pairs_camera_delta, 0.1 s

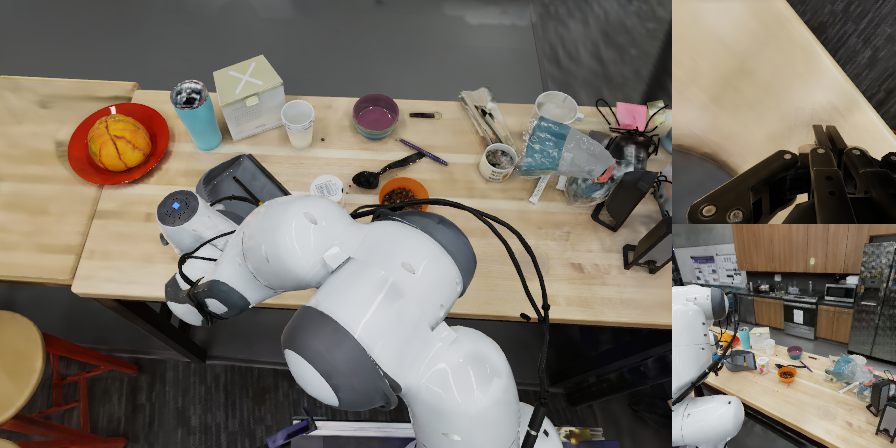R -249 117 1054, 0 42 91, -73 62 -29, 7. Camera 1027, -1 -45 -90

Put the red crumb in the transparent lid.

position x=+94 y=-12 z=-26 rotation rx=-1.2 ry=+0.3 rz=-0.6 grip=-7
